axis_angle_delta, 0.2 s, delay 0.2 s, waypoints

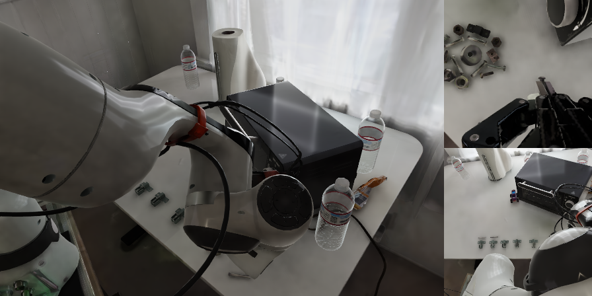R 433 -216 50, 21 40 -89, 88 -47 0, 5. Camera 190 -541 647, 35 70 -62, 86 -51 -9

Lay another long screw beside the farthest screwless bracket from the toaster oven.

position: -2.9 6.1 1.4; rotation: -0.10 -0.02 0.99 8.0; gripper: 0.0
